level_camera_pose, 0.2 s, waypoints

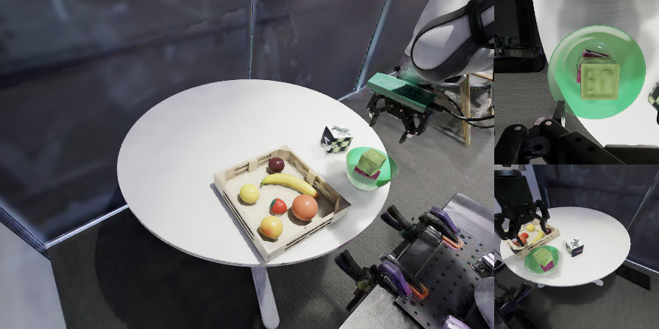R 394 421 551, 0 100 0, -60 0 80, 88. Camera 613, 1 70 71, 100 -2 0
R599605388500600500440500580088

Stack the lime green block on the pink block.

done
